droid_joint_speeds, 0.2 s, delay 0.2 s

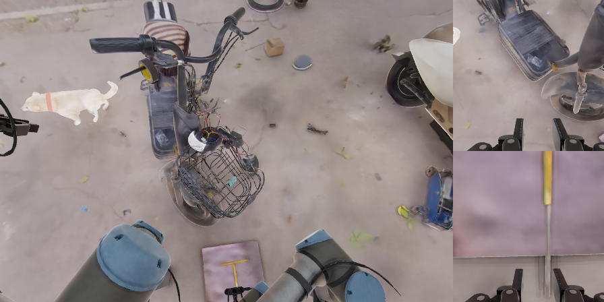R joints 39 -167 -129 27 91 120, -118 -29 125, 0 -1 -100, 15 -99 0, 32. L joints -31 -71 -91 -103 65 80, 394 560 942, 42 -17 -89, -37 -93 0, 32. Camera 77 21 1467, 43 1 -90, 2 -100 0

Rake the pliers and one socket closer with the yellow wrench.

[0.41, -0.06, 0.21, -0.38, -0.19, 0.41, 0.64, 0.00, 0.00, 0.00, 0.00, 0.00, 0.00, 0.64]
